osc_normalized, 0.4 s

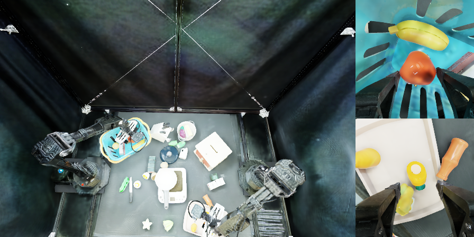R -199 -178 67, 17 9 -98, 87 -49 10, 52. L 217 259 57, -7 -15 -99, -85 53 -2, 54. Camera -173 6 1137, 44 -2 -90, 1 -100 3

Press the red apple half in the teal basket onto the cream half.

[0.001, 0.012, -0.005, 0.004, 0.016, -0.002, -0.55, 0.001, -0.002, -0.020, 0.000, 0.000, 0.000, -0.42]
